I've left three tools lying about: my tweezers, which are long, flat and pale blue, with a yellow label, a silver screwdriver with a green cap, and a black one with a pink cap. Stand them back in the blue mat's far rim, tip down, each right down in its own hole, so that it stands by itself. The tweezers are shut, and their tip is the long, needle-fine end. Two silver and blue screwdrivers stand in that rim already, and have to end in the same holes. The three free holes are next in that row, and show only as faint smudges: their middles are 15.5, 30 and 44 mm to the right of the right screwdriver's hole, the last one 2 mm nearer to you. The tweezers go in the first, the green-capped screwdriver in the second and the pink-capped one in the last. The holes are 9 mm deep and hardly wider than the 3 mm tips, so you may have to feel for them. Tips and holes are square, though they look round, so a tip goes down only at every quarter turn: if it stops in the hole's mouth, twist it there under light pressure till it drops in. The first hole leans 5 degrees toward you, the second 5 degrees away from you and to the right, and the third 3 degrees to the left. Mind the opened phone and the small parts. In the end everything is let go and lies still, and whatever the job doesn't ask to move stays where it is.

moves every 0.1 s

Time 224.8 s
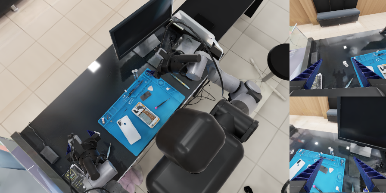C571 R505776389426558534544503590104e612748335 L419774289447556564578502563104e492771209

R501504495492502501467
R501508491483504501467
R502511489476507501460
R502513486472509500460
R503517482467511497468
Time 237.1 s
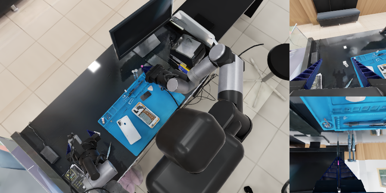C571 R493802394438555557433501426005e583717365 L419774289447556564578502563104e492771209

R501504500
R500504500
R500503500
R500503500
R500503500
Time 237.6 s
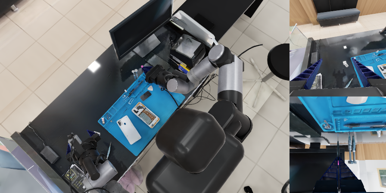C571 R493803394439555557433501426005e583719365 L419774289447556564578502563104e492771209

R500503500
R500503500
R500503499
R501504499
R500500500
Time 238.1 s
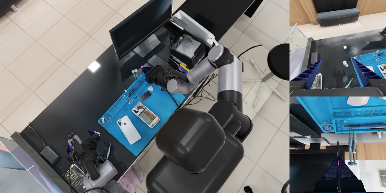C571 R493804394439555557433501426005e582719365 L419774289447556564578502563104e492771209

R500500500
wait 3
R500501499
R500502499
R500503499
R501504499
R501504499
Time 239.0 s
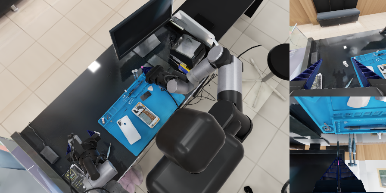C571 R493805394439555557433501426005e582720365 L419774289447556564578502563104e492771209

R500504499
R500502499
hold
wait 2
R500501499500500500523
R500501499500500500523
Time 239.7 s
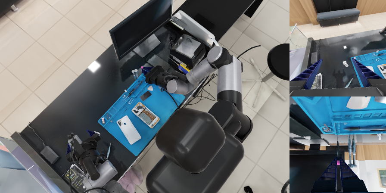C571 R493806393439555557433501426018e582720364 L419774289447556564578502563104e492771209

R501501500500500500517
hold
hold
hold
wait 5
R503497498 L508506508494506498460
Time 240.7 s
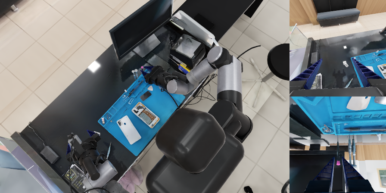C571 R494806394439555557433501426027e582720365 L419775289448557563579503562097e490771210

R505494495 L515512516488511496460
R507492490 L522519521482517495460e452486506
R509491488 L527526521478521494460e446480508
R501485475496489497500 L531538506475523493469
R493479462493478494500 L535547495474524492486
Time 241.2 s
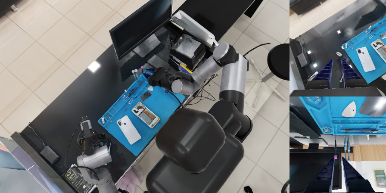C571 R496801385435559548441500419027e588714365 L433789296477584550596509528029e471764214

R486474460494475496500 L532552480476521493500e478487496
R485476459494474498500 L529552471478519494500e481488486
R485478460495473500500e516481496 L522546467482516495500
R485479462496473501500 L520539470486513495500
R486482463497474503500 L515532474489509497500
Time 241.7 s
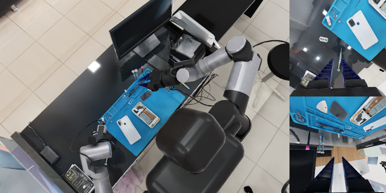C571 R489790363423563505488492401027e596703364 L446812283498597524600503495027e465761210

R486484466497476505500 L513526478491507497500e489491489
R493492482498486503500 L507514488495504498500e484488491
R492492482499486504500 L502508492496503500500
R493493485499489504500 L502504498
R491490481498486507500 L502506495498502500500
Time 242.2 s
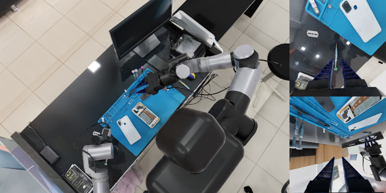C571 R486786350421558479519490402027e602717360 L449818278502599516599500489027e462758207

R488490469498478511500 L501504496e488490495
R485489466498478513500 L501503497e486488495
R487493472498481512500e481534492 L499500499
R488494474498483512500
R490495481499488511500
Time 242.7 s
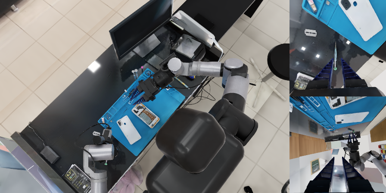C571 R481783333425541448555495417027e595736355 L450819277502599515599500488027e458755206

R491495485500490509500 Le490491499
R493496490500493506500 Le488489498
R494496493499496505500
R497497496500498503500
R498498500
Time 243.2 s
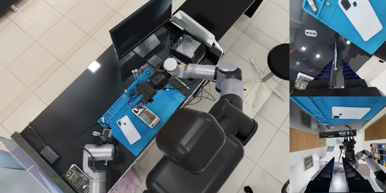C571 R479782328427534441563499422027e590741353 L450819277502599515599500488027e456753205

R499497501
R499497500
R499498500
R498498500
R499498500
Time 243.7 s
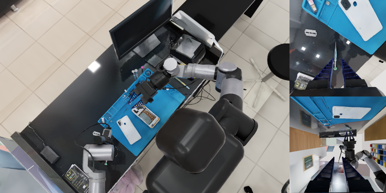C571 R479782328427534441563500422027e590741353 L450819277502599515599500488027e456753205

hold
hold
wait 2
L498502500
L497504499500501500500
L497506498500502500500
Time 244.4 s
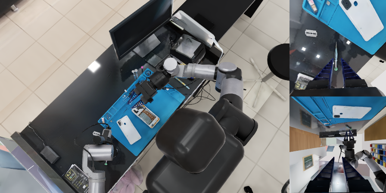C571 R479781328427534441563500422027e590741353 L449820277502599516599500487027e455752205

L498507498500503500500
L499505498e494494499
L499505498e494494500
L497505499
L498506498499501500500
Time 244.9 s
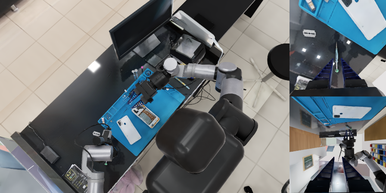C571 R479781328427534441563500422027e590741353 L448823276502599516599500484027e454751205

L498506499
L499506500
L500506501500501500500
L500506501
L500505500
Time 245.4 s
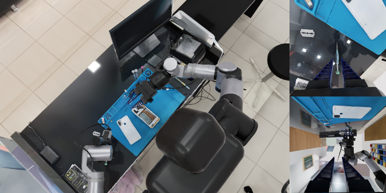C571 R479781328427534441563500422027e590741353 L448825276503599515599500483027e454751205

L501505500
L501507501
L501506500
L501505500
L501505500
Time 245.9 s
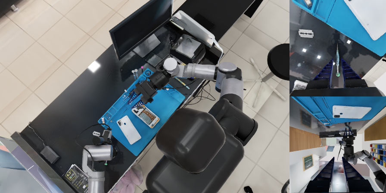C571 R479781328427534441563500422027e590741353 L448827277502599515599500483027e455752206

L501505500
L501505500
L501503500500500499473
L501502499500500499473
L501501499500500500488
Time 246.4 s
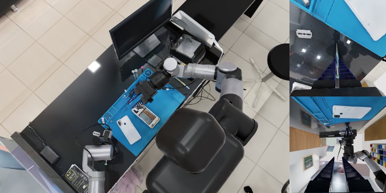C571 R479781328427534441563500422027e590741353 L448828277503599515599500483010e455752206

L500501499500500500491
L500501499500500500491
L500501499500500500491
L500500500
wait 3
L500494500
L500488500
L500480505501497498491
L501476510501494497491
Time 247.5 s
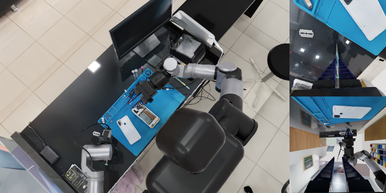C571 R479781328427534441563500422027e590741353 L449824277505599515599497486011e455752208

L505477527499481490491
L512480542498470482491
L512481547498466480491
L511482543497466480491
L512483541495466480491e498490535
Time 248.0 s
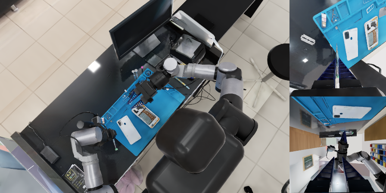C571 R479781328427534441563500422027e590741353 L455814297528594519585466541011e455752225

L512483538494467479491e497488531
L511485534493468479491
L512485532493468478491
L511486528492469477491
L511487525491469476491
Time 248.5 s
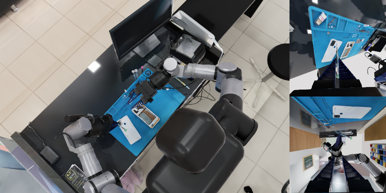C571 R479781328427534441563500422027e590741353 L462807312550581530527452583011e456749238

L511489521490470476491
L511490518490471475491
L510491514489472474491e501502498
L509493510489473473491e502505493
L505497504489477477491
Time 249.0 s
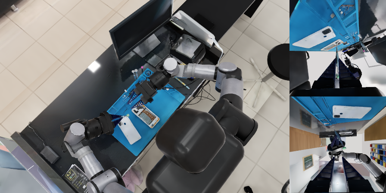C571 R479781328427534441563500422027e590741353 L468803320564561546462474589011e459750238

L505496504490480478491
L504496504493485482491
L502497503494488485491
L502497502496491489491
L502498502498494493491
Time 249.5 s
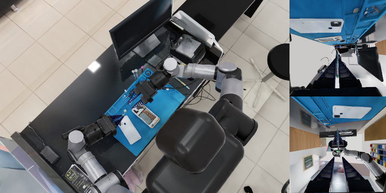C571 R479781328427534441563500422027e590741353 L470802321568549555438499578011e461754236

L501498502499497497491
L500497502
L500498502
hold
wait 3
R495503497
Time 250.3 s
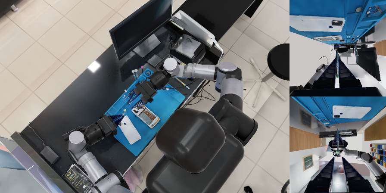C571 R478782328427534441563500422027e590741353 L470801321568548556436500577010e462755235

R491506494499499500500
R490506492
R492505493
R495503496
R496503497
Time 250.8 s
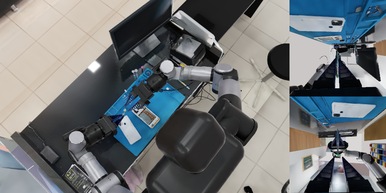C571 R475784325427533440563500423027e587743353 L470801321568548556436500577010e462755235

R495503497
R495503496
R495503496
R495503496
R495503496
